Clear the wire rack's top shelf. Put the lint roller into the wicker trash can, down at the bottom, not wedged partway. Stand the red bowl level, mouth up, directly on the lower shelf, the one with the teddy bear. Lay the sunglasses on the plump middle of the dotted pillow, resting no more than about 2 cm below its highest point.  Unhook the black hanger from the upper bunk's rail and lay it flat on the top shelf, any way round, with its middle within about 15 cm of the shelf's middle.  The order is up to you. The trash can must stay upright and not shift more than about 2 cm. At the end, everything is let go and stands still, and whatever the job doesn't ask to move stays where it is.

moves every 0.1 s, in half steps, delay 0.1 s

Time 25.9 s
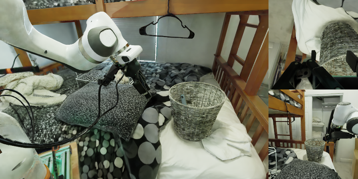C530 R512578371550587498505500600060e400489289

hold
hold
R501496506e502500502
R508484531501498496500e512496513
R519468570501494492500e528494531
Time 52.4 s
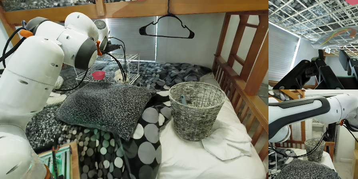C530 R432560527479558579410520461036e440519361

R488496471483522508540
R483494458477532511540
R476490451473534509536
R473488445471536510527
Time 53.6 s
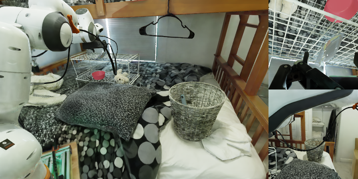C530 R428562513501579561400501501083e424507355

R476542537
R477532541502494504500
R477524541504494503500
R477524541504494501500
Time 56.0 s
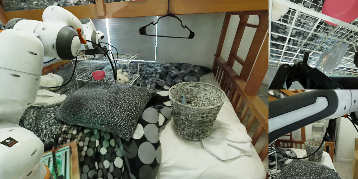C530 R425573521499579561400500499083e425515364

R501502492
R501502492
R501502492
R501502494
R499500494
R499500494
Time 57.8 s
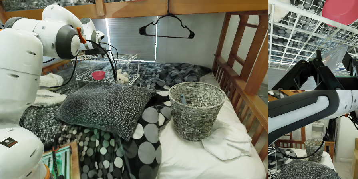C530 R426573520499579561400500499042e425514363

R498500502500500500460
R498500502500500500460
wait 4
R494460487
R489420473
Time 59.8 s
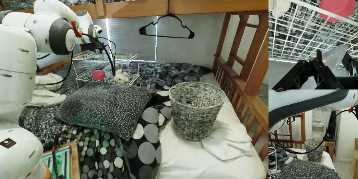C530 R424563517499579561400500499042e424510358

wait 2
R513492474500496500490
R524488447500490500490
R534486421500486500490
R529490428500490498490
R528490420501490496490
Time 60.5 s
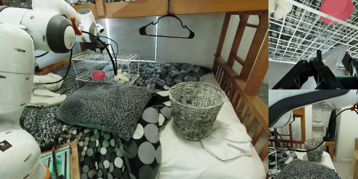C530 R427561511495580560400498494042e426506354

R526492414503488496490
R529492408503486496490
R529494426505490495490
R533492423505492495490
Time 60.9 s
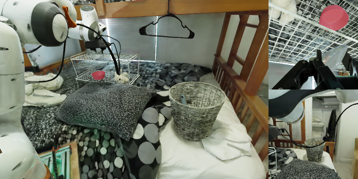C530 R431559500490580559401497487042e426500345

R532490419505490495490
R537488413505488495490
R535490429505492493490
R537492423503492494490
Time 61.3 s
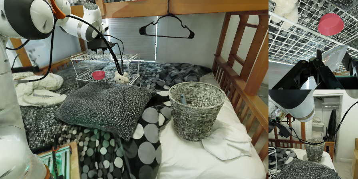C530 R435557490485579559402497480042e423495336

R534496415501492494490
R539496406499490494490
R535496423499494494490
R537506423501494494490
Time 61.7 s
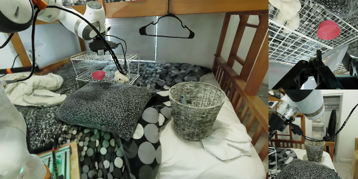C530 R439557479482579559404497474042e417492328

R538518419501494494490
R543528410501492496490
R539522429499496494490
R536532431499498494490
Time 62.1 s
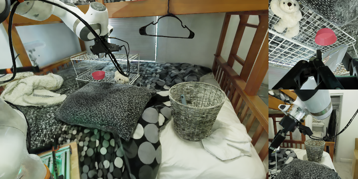C530 R443560469479579558405498468042e411490323

R532542434501498496490
R533554427
R529544442501500496490
R529546444500500496490
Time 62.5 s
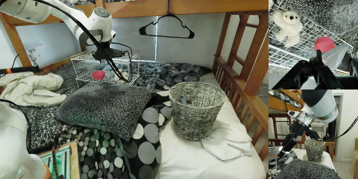C530 R447566460478579557406498466042e408489320

R527550444501498496490
R529558440
R524546451
R524550451501500496490
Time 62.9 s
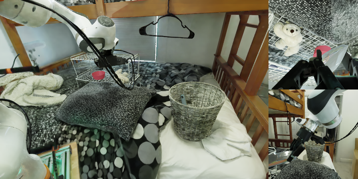C530 R450575452477579557407498464042e406489318

R524552449
R527560442501500496490
R527546454
R529550454
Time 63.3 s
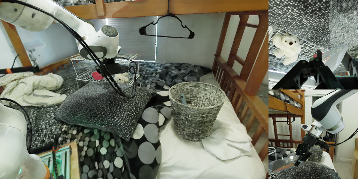C530 R452584444475579556407497462042e406488317

R529554454501500494490
R530564448501500494490
R527552460501502494490
R525554473501502494490
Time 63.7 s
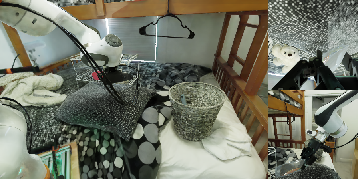C530 R454592437473579556408497461042e407488316

R520554485501504492490
R519558492501504494490
R518554496499504494490
R520550499499504494490
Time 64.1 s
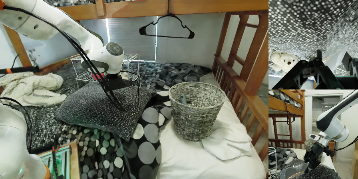C530 R455599433474578556408497460042e409488317

R521542503499504494490
R519536506501504494490
R519530508499504494490
R519528506499504494490
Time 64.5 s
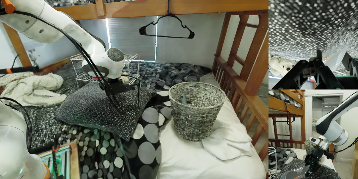C530 R455604432473578556408497460042e411489319

R519528506499504494490
R519528506499504494490
R519528506499504494490
R519522506499504494490
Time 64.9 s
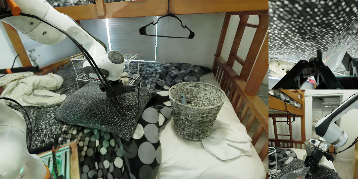C530 R455606432473578556408497460042e413489320

R519518506499504494490
R519512506499504494490
R519510506499504494490
R519508506499504494490
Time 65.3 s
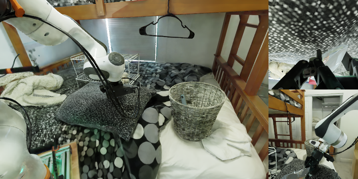C530 R455608432473578556408497460042e414489321

R519508506499504494490
R515508506499504494490
R509506505
R505504505
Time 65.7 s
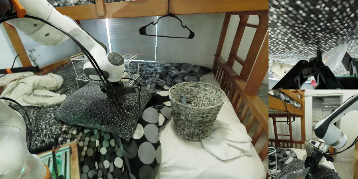C530 R457608432476579556408499461042e414489321

R502500504
R502498504
R502498502
hold
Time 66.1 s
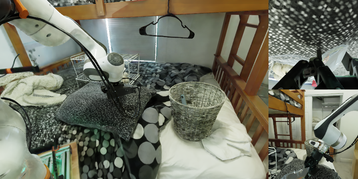C530 R457609433477579556408500462042e415490321

hold
hold
R498500500500500502528
R498500500500500500528
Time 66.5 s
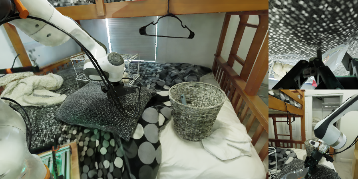C530 R457609433477579556408500462042e415490322

R498500500500500500528
R500500500500500500522
R498500500500500500513
hold
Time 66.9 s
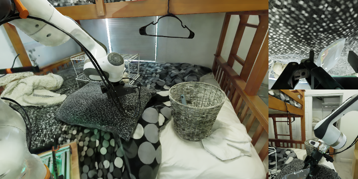C530 R457609433477579556407500462068e415490321

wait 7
R503466492
R508430483
R511398472
R509376463
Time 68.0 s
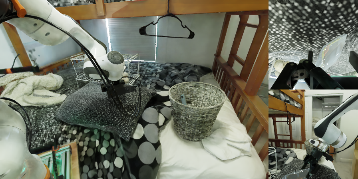C530 R458605434477579557408501462070e413489320

R503404461
R498440464
R492478469495500505500
R490500471493500505500
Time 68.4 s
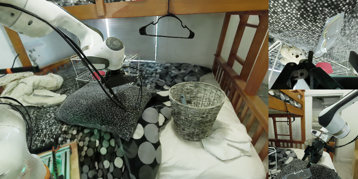C530 R460591432479578559408504462070e406488314

R493508473491500505500
R497504478493500505500
R498496486
R499494492
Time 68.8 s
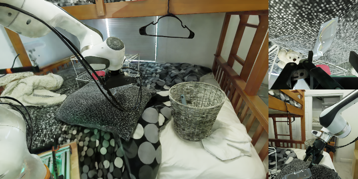C530 R459592429476579556408500462070e405488313

R498494498
R498496500
hold
hold
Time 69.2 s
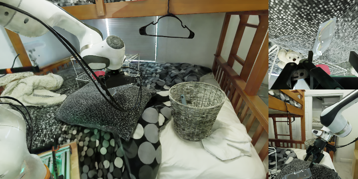C530 R459591429476579556408499462070e405488312

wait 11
R502500502e500500500
R508496503500504498500e498500500
R517490504498508496500e496500500
R529482504495514495500e492500499
R543470507495522493500e488500498
R555458507495528489500e481500496
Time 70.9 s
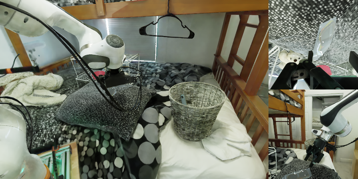C530 R460591429478580555407499464070e404488312

R564446508494534487500e475502495
R569434507494538487500e469502494
R574424509496542484500e465502494
R578416508500546484500e463504497
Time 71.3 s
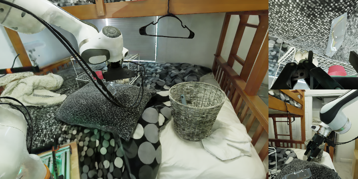C530 R468584430490583554402502479070e402488312

R580408510502548482500e461504497
R578402510506550481500e460504499
R576392513508552481500e458506501
R572386515512554480500e458506503
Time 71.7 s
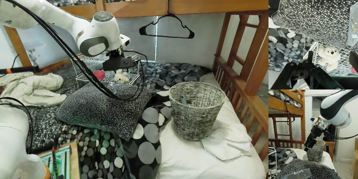C530 R479572432509583554401510502070e397488311

R568378516516554480500e456508505
R561374519522552479500e457508507
R553372520524550481500e457510509
R545370521528546480500e457510513
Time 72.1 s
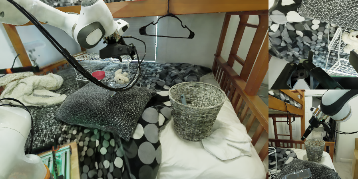C530 R488555435531578555406518528070e392489312

R537370524530544482500e458512515
R529374525532540482500e460512517
R521378526532536484500e462512519
R513386527532532484500e464512519
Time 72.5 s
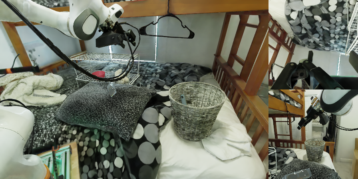C530 R492537439549566556416520550070e387491314

R507392527532528486500e466512520
R501400526532524486500e468512520
R499410526531520488500e472512520
R497420523527516489500e474512519
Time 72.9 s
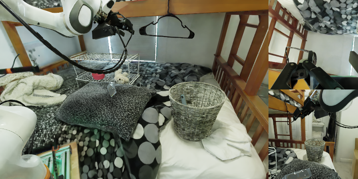C530 R492522444561554558424516563070e382492316

R497430521525514491500e478510519
R496440519521510491500e482510516
R498452514517508492500e486508514
R501464510513506494500e490506513
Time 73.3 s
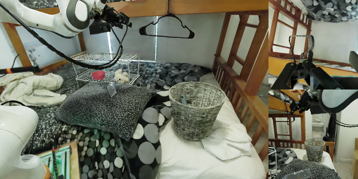C530 R490513447566545560429512569070e380493317

R507474505509504495500e493504511
R508480501505504495500
R510482501505502495500
R508484501503502496500
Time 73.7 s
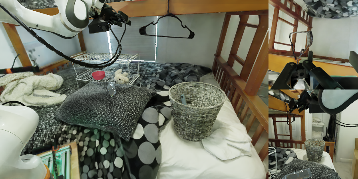C530 R489512448567543560430510570070e379494318

R508484501
R506488501
R504490500
R502496500
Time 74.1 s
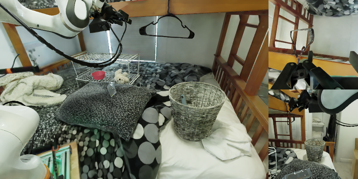C530 R490510448568542561430510571070e379494319

hold
hold
hold
R513506504505512493486
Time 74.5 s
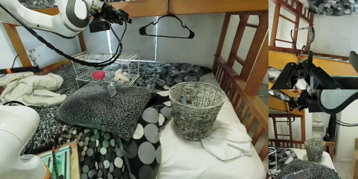C530 R490509448568541561431510571070e378495320

R525512509508524487486
R534518512512532480488
R539522509511538476500
R541518507511542472500
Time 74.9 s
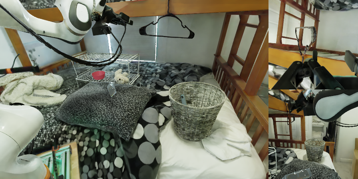C530 R494512450575535556438510578056e374499328

R543514505510544470500
R545510508509538475500
R548508512509530479500
R533498510506518485500
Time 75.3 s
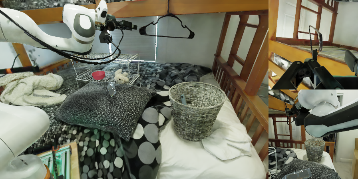C530 R501517452587524542454512588056e366512346

R532494512505510491500
R526490515505504495500
R522490517506500497500
R514486516506500499500
